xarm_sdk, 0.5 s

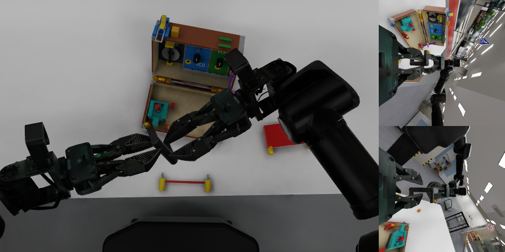R 370 26 190, -52 84 -16, 78 38 -50, 31. L 370 55 204, 32 -94 -16, -79 -35 50, 18. Camera 303 -1 843, 17 -1 -98, 2 -100 2
right.set_servo_cartesian([369.8, 26.3, 190.2, -108.2, -58.3, 47.1])
right.set_gripper_position(279)
left.set_servo_cartesian([369.5, 54.8, 203.8, 107.4, -58.5, 3.8])
left.set_gripper_position(158)

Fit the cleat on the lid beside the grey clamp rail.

right.set_servo_cartesian([413.5, -26.9, 197.2, -114.2, -59.9, 47.2])
right.set_gripper_position(280)
left.set_gripper_position(0)
